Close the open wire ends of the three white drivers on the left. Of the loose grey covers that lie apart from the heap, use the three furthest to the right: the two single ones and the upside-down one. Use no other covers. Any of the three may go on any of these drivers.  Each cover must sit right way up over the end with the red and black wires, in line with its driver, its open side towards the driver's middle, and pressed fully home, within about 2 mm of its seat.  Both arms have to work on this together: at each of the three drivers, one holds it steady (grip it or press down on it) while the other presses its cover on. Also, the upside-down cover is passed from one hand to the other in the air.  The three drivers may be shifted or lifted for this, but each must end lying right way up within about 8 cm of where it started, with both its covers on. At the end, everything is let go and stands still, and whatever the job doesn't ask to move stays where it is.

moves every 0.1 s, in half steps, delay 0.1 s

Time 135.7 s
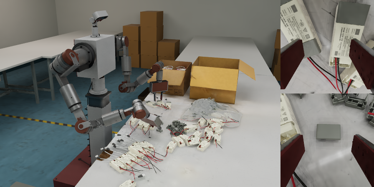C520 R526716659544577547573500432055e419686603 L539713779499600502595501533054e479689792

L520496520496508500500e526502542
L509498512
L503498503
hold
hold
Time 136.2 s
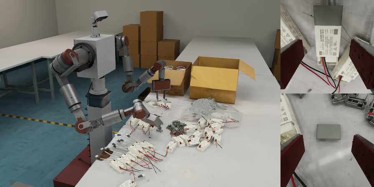C520 R526716659544577547573500432055e419685603 L542712782499600499596501529054e483689799

hold
R503500503 L498510501
R507500506 L499520503
R510500509500502500500 L499534503502502499500
R513502512 L499544503
R514502516 L497542503
R517500517500502500500 L496536501e485508529
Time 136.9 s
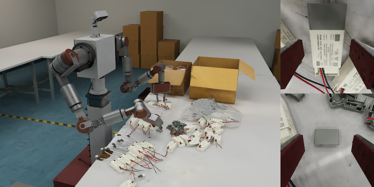C520 R529716661544577547572500431055e421685605 L542720782500600500596500529054e480691802

R517502517 L498524501e493506528
R514506516 L499514503
R509516512 L500506500500500500460
R503524509500502500500 L500502500500500500460
R500524506 L500500500500500500462
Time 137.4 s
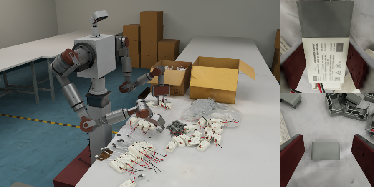C520 R533719664545577546571500430055e423685608 L542724783500600500596500528039e478692806

R499522503 L500500500500500500462e506500515
R500516500 L500500500500500500462e506500517
R498510501
R498506501498500501460
R500502500498500501460
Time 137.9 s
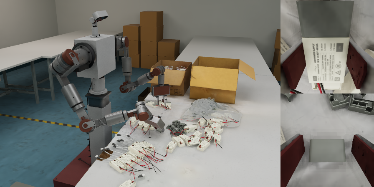C520 R532723665545577545571500430039e422686609 L542724783500600500596500529039e479692807

R500500500500500500462
R500500500500500500462
R500500500500500500462
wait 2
R500490500 L500490500
R500480500 L500480500
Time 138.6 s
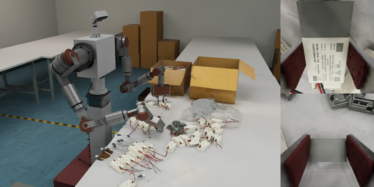C520 R532723665545577545571500430039e424685609 L542724783500600500596500528039e480692806

R503452508500498500490 L502460493
R504428516 L502442489
R507416538500490500490 L505440462500510500490
R509414560500482500490 L508442440500518500490
R513422582501478497490 L511456413499530498490
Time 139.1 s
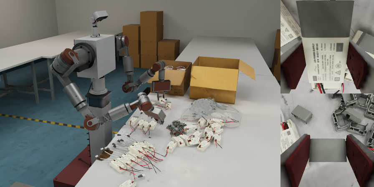C520 R534705672541577548576500435039e433681611 L542710775499600500598500522039e488688800

R514432595499474498490 L512472393500542500490
R513444604500474500490 L512486387500548500490e548472469
R515452610500474500490 L511494385500550500490e551470477
R516462613500474500490 L508498395500546500490
R517468615502476499490 L505500404499540498490
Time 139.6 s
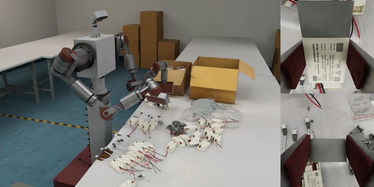C520 R537692697530577556588500453038e450672622 L545707748499600501598501482039e498681791

R515482612502482499490 L500502432500524500490
R517494605500486500490 L499502458500512500490e529482498
R512502574500492500490 L501500480500506500490e529488515
R507506548
R504518522
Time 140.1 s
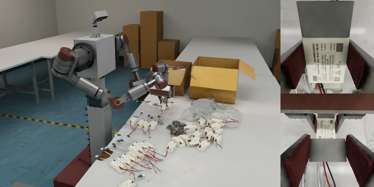C520 R541690723522577560594501465038e459663638 L545707735499600501594501465039e505677788

R500524506
R498526501 Le520494520
R500528500 Le526492525
R500516500
hold
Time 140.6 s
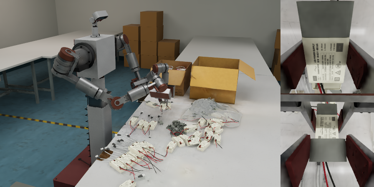C520 R541695725522577561594501465038e458664640 L545707735500600501594501466039e508676790

hold
hold
hold
hold
hold
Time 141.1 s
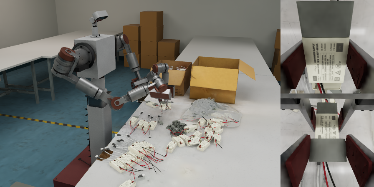C520 R541695725522577561594501465038e458664640 L545707735499600501594501466039e508676791

hold
hold
R498504501
R498508501
R498512501
R500514500
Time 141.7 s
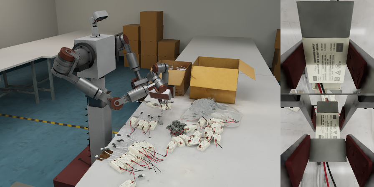C520 R541697725522576561594501465038e458665640 L545707735499600501594501466039e508676791

R500520500
R500526500
R500516500
Re504496492
Re505496492
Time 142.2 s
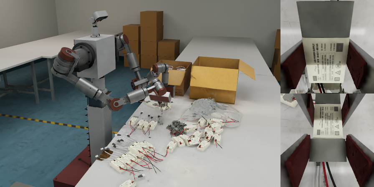C520 R541701725522576561594500465038e456666640 L545707735499600501594501466039e508676791

hold
hold
hold
R501498508
R503496514
R502508506
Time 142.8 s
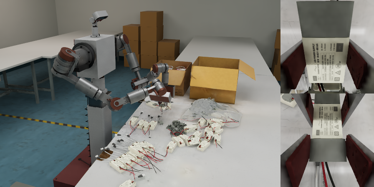C520 R541701726522577560594501465038e457666639 L545707735499600501594501466039e508676791

R499518498
R499518498
R500516500
R500510500
Re506496493
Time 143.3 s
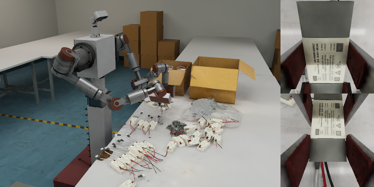C520 R542704726522576561594500465038e456666640 L545707736499600501594501466039e508676791

Re506496493
hold
hold
hold
R499500498498500501516
R499500498498500501516
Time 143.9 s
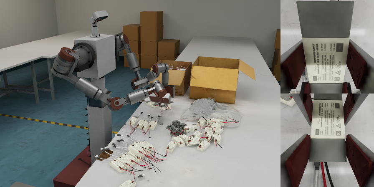C520 R542704726522576561594500465041e457666639 L545707735499600501594501466039e508676791

R499494496498500501510
R498484494 Le514494514
R494474472492516503500 L497502516503498501490e515496522
R488468449486532507500 L499500532503496503490
R481482426476552515500 L494502558507482506490
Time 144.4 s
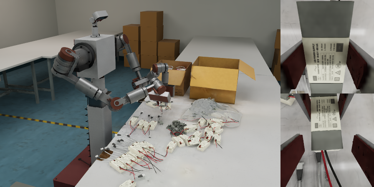C520 R540699720526581553589501454055e457666638 L545707738499600502594502467039e509676795

R479492410470570522500 L491504584510470509490
R482514411469574526500 L488506600507460506490
R483532414471578532500 L487508609503450503490
R486548433479564529500 L485514610502450499490
R490560448486550524500 L486518607498452494490
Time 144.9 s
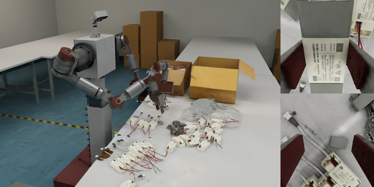C520 R535706697523597510538501407055e459664640 L542709765493600504600507507039e500683804

R493550469493532515500 L487528597495464493490e418542532
R497534486498512507500 L486538584497476491490e410540521
R500516494 L485546552497484492490
L492550531498496494490
L499540513
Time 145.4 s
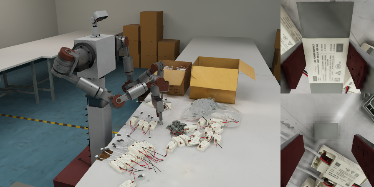C520 R533715692516599504523500403055e459664643 L539718783499600500596501528039e485691813

L499532503e470508488
L499518498e476506477
L500508494
L503504497
hold
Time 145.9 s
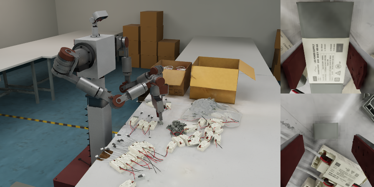C520 R533715692516599504523500403055e459664643 L539724784500600500596500528039e478693813

hold
hold
L500498496
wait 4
L500500500500500500514
L500500500500500500508
L500490500
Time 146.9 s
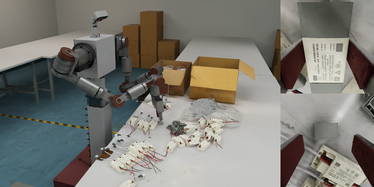C520 R533714692516599504523500403055e459664643 L539724784500600500596500528051e480692813

L500480500499500503500
L512462491488510509506
L524446483478520515506
L547444470462530514500
L565448461448538510500e577464489
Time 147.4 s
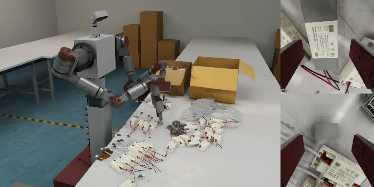C520 R533714692516599504523500403055e459664643 L542715781491599487598511516054e487690811

L566468461447532496500e543478501
L565488461449524483500
L544502475466514483500
L527508486482506485500
L512506491493504492500
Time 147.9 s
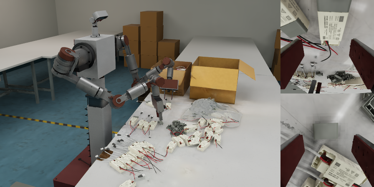C520 R533714692516599504523500403055e459664643 L557710772492587452599503487054e495686813

hold
hold
hold
R503506503 L498510501
R508510505500498500500 L498520501
R514520508500496500500 L498534501
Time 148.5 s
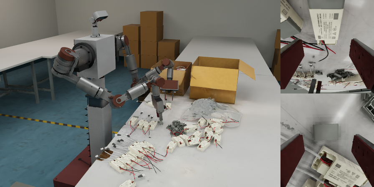C520 R534715692516599504523500403055e459663643 L558712772493586450599500487054e493687814

R514530508500494500500 L500542500
R506534504 L498540501
R501534502 L498536501
R499524498 L500524500e488504490
R500514496 L500514500e493502488
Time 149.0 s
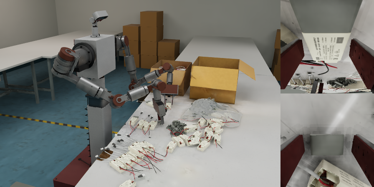C520 R536723693516599504525500403055e458664644 L558722772493586450599500486054e489689815

R501504497500500500460 L499504498500500500460
R504498499500500500460 L500500500500500500460
R502498499500500500463 L500500500500500500462
R500500500500500500463 L500500500500500500462
R500500500500500500463 L500500500500500500462
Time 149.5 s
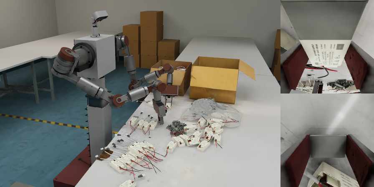C520 R536724693516599504525500403038e458664644 L558722772493586450599500486039e489689814

hold
R500488500 L500490500
R500476500 L500478500
R500456500501514497490 L498456490
R500440500501528497490 L496438482
R499440498505552502490 L487432458504502499490
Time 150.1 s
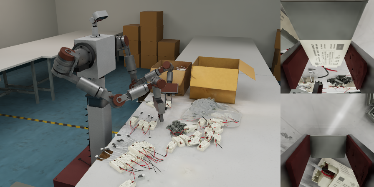C520 R536715692517598503514500401038e460662646 L557714770493587450599501487039e492687809

R497444499509576507490 L478432434508504497490
R496450500510584511490 L469444409514510497490
R494456500514586514490 L463456392520512497490
R492458501518586515490 L460464387523514494490
R492458501520586514490 L460470385525516493490
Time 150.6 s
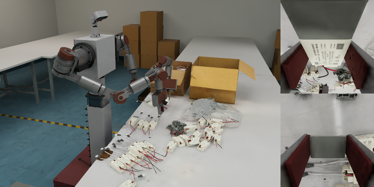C520 R535703692510599503443508418038e462657652 L549701749492593463598501480039e497683795

R492458501522584513490 L460474385525514493490
R491458499522586513490e499498498 L460476385525514493490e530460438
R489460500523586511490e494506496 L463482392521512494490e535458451
R489460500522584509490 L467486404519512493490
R488462507519576510490 L477490432511508496490
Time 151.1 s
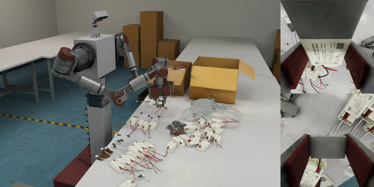C520 R533690692508598519400508501038e462656655 L538695716495599488594501467039e503673777

R487462511512566510490 L485492454505504496490
R489474517505538509490e504494500 L492496479e532486512
R494486517502516506490e512490491 L498498494e543490531
R501504515501506504490 L506500504
R503520509
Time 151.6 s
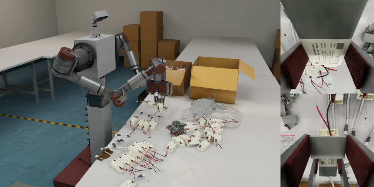C520 R531685696508597523406499534038e461656656 L536694710496599491594501466039e508668774

R503524509
R504524511e501508480 Le524494519
R500514506e505504479 Le524492519
R501504497
hold
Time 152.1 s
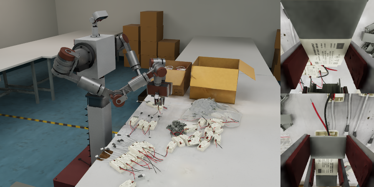C520 R531689698507597523406499534038e461657655 L536694710496599491594500466039e510667776

hold
hold
hold
hold
hold
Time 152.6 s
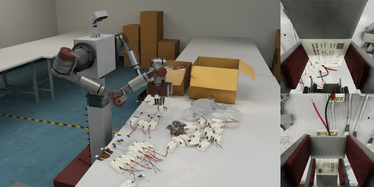C520 R531689698507597523406499534039e461657654 L536694710496599491594501466039e511667776

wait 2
R499506496
R497512492
R499516498
R502516506e501506480
R502520510e502506478
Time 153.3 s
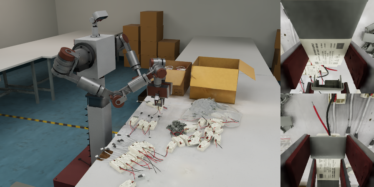C520 R531692698507597523406499534039e460658654 L536694710496599491594501466039e511667776

R505524507
R502514506
hold
hold
hold
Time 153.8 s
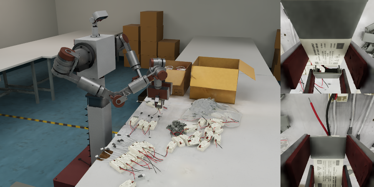C520 R532695699507597523406499534039e461659652 L536694710496599491594501466039e511667776

R501498504501500497490
R501498508
R502506510
R503512508
R502512506e506498483
R502512506e508498480
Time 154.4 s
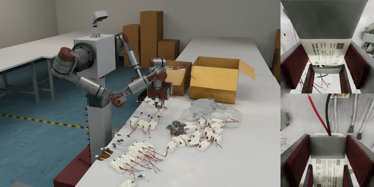C520 R532697702509597523406500535039e460659652 L536694711496600491594501466039e511667776

R501508502
hold
hold
hold
R500500500500500500516
R500500500500500500516
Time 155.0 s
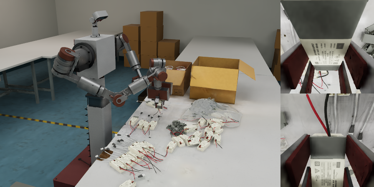C520 R533698702509597523406500534044e461659649 L536694711496600491594501466039e511667777

R499492496500500500509
R497484492
R491466476500500500530e510494471 L506502515498498501490e515500524
R487452458500500500530e513494459 L511504530e518506536
R481458437498500501512 L527512561492490503490
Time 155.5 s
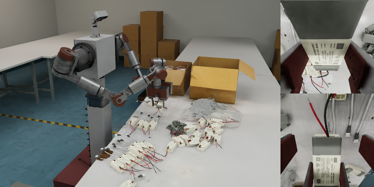C520 R530691697508597523406500534084e462659645 L537694713496599490594500467039e511669782

R475466426 L535516583487480505490
R480484441 L541524600482472504490
R487498460 L545528605476466505490
R492500479 L544532607474462503490e431560579
R498500494 L543534610474462503490e417556563
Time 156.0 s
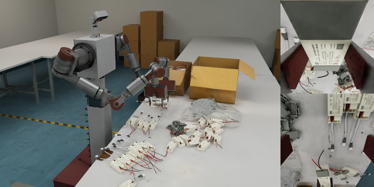C520 R526687684508597523406500534084e461660637 L547699736497596471599500490039e507679802

L537538608475462501490
L536538608476464498490
L527544601482474498490
L519550593489482500490e435522539
Re501498487 L510554567494490500490e449516517
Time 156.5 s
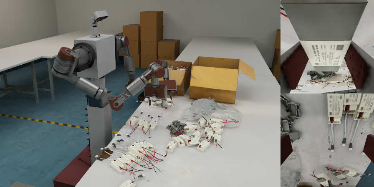C520 R526687684508597523406500534084e461661636 L558710767511587452598500521039e486690819

Re501498487 L502554540
L501546519
L500538506
L498524501
L498512501e492502484
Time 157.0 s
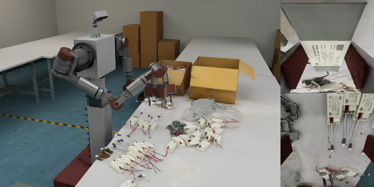C520 R526687684508597523406500534084e462660635 L558721772511586451597500523039e479692822

L501504502e496502482
hold
hold
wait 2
L500500500500500500514
L499502498500500500508
